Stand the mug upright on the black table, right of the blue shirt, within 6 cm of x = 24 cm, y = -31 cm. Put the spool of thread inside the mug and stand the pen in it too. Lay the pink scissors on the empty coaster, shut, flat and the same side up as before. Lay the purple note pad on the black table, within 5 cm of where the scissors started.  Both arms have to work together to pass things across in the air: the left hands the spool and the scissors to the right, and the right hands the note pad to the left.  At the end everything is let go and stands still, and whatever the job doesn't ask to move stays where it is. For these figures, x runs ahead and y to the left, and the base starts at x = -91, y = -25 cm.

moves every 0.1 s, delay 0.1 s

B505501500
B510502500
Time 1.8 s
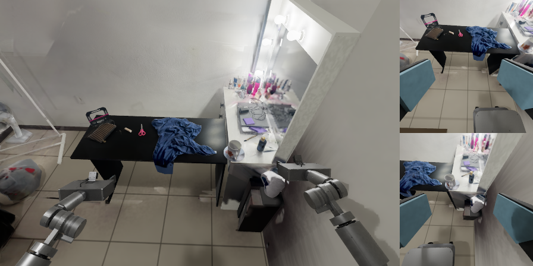C546 R598671372499566575600500502082e606634255 L402680357500563577600498501083e398638238 E500547

B515503500
B518503500
B518504500
B518503500
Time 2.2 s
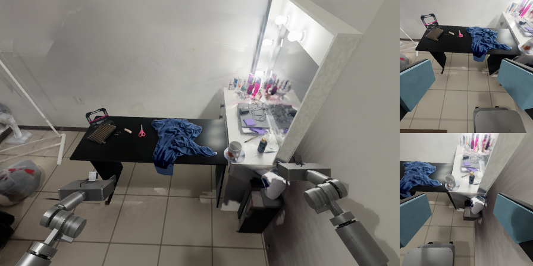C546 R597675375498566575600500503082e606638259 L401684359500563577600498502083e398641240 E500547

B518504500
B518503500
B519504500
B519504500
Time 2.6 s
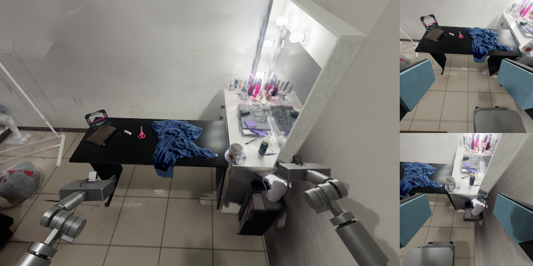C546 R599670370499566575600500502082e607633254 L403678356500563577600498501083e398636236 E500547

B519504500
B519504500
B518503500
B518503500
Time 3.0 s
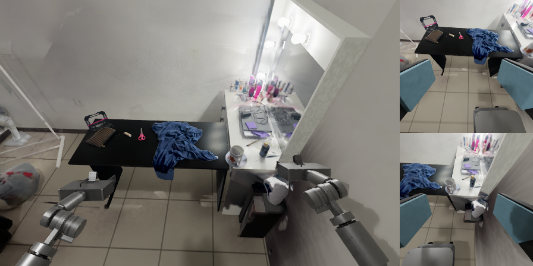C546 R595674371499566575600500502082e603637254 L398683357501563577600498501083e394640237 E500547

B518503500
B518504500
B519504500
B519504500
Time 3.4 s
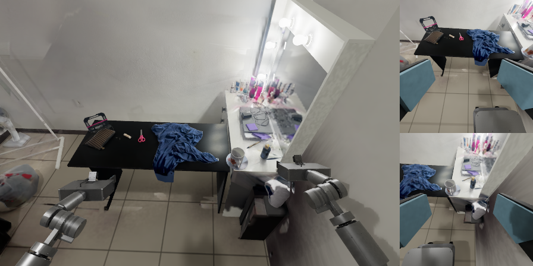C545 R604667370499566575600500502082e612630254 L407676357501563577600498501083e403634238 E500547

B519504500
B519504500
B518504500
B518503500
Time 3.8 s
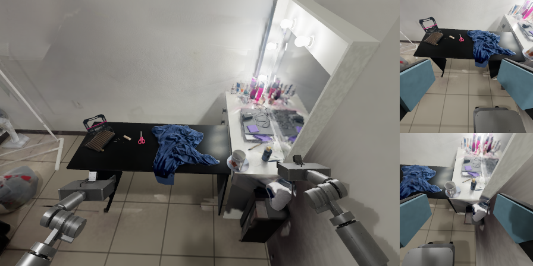C546 R596671372498566575600500502082e604634255 L399680357500563577600498502083e396638237 E500547

B518503500
B518503500
B519504500
B519504500
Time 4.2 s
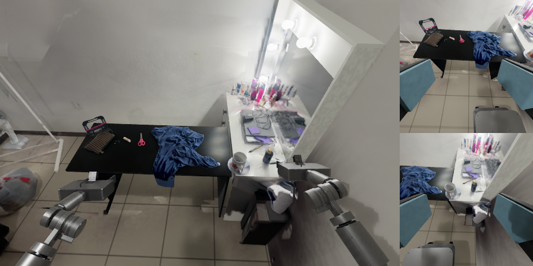C546 R597671371499566575600500501082e605634254 L401680358501563577600498501083e396637238 E500547

B519504500
B519504500
B518504500
B518503500
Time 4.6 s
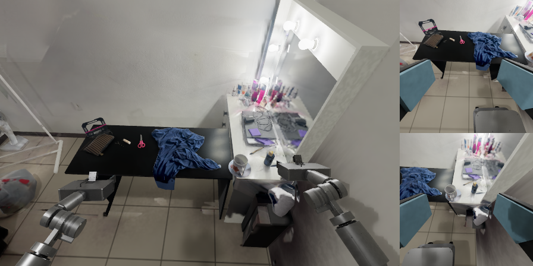C546 R598671370499566575600500502082e606634254 L401680356500563577600498502083e397637236 E500547

B518503500
B518503500
B519504500
B519504500
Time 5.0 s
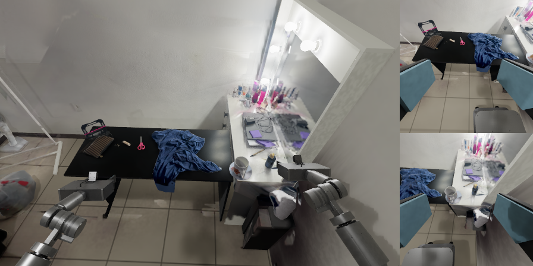C546 R598672371499566575600500501082e605635254 L401680358501563577600498501083e396638238 E500547

B519504500
B518504500
B518504500
B518503500
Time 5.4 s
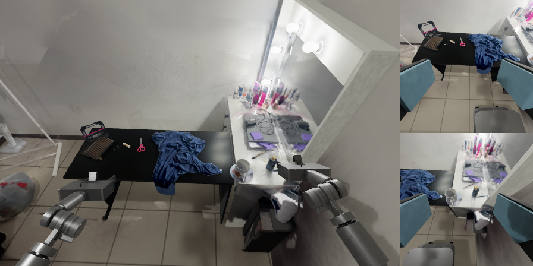C546 R598672368500566575600500501082e604635252 L401680357501563577600498500083e395638237 E500547

B518503500
B519503500
B519504500
B519504500
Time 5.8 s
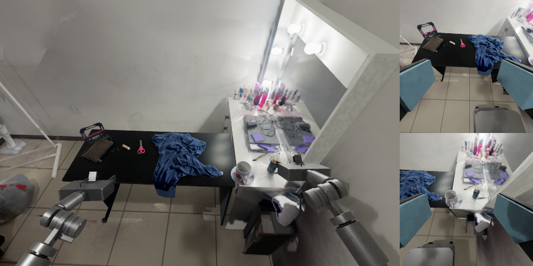C547 R597676369499566575600500502082e605639252 L400685355501563577600498501083e396642236 E500547

B519504500
B518504500
B518504500
B518503500
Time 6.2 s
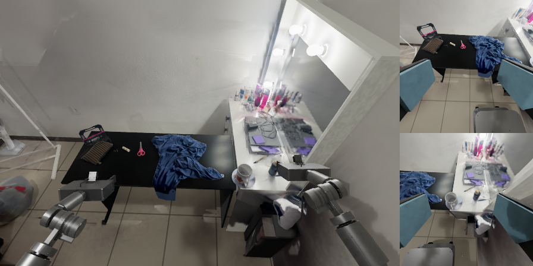C547 R597674367499566575600500502082e604637251 L400683353501563577600498501083e395640234 E500547

B518503500
B519503500
B519504500
B519504500
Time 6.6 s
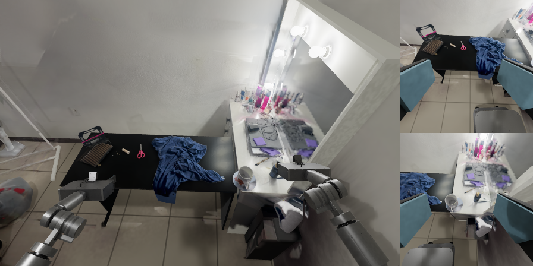C546 R596668370499566575600500502082e604631253 L399677356501563577600498501083e395634237 E500547

B518504500
B518504500
B518504500
B518504500
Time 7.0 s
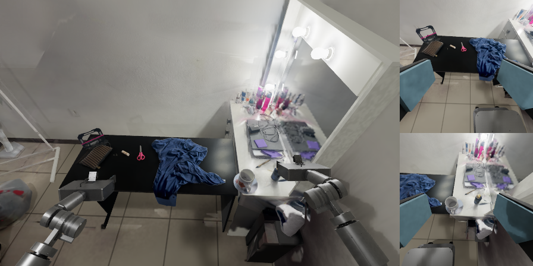C546 R597670370499566575600500502082e605633253 L400679356500563577600498501083e396637236 E500547

B519503500
B519503500
B519503500
B519504500
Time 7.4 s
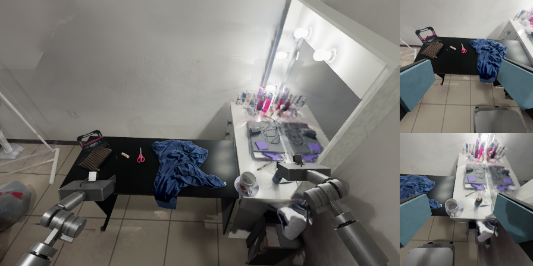C546 R597670369498566575600500503082e606633252 L400679353500563577600498502083e397637234 E500547

B518504500
B518504500
B518504500
B518503500
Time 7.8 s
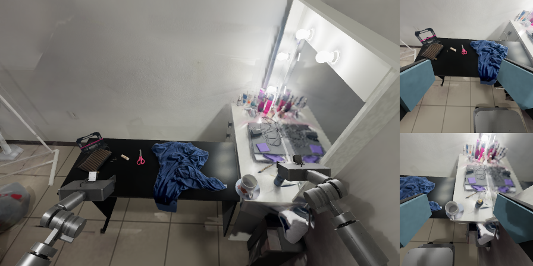C546 R601675370498566575600500503082e610638254 L405684355500563577600498502083e401642235 E500547

B519503500
B519503500
B519504500
B518504500
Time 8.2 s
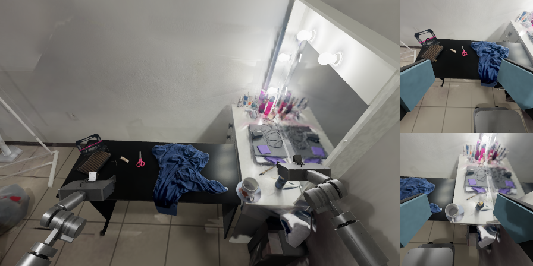C546 R596672370498566575600500502082e604635254 L400681356500563577600498502083e396638236 E500547

B518504500
B518504500
B518504500
B519504500
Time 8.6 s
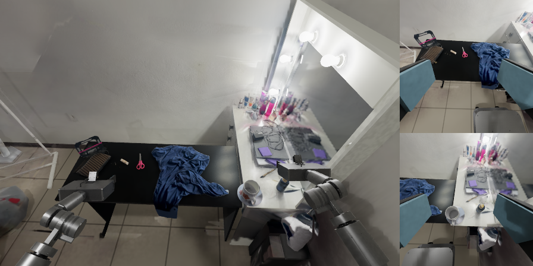C545 R603666375499566575600500502082e611629259 L407675362501563577600498501083e402633242 E500547

B519503500
B519503500
B518503500
B518504500
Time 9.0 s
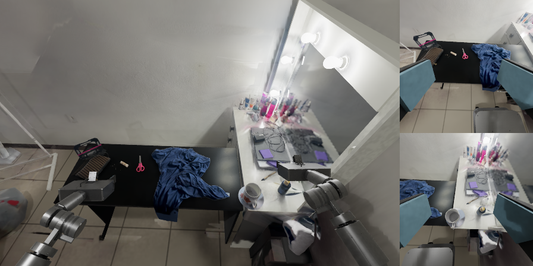C546 R596672369499566575600500501082e603635253 L399681356501563577600498501083e394638237 E500547

B518504500
B518504500
B519504500
B519504500
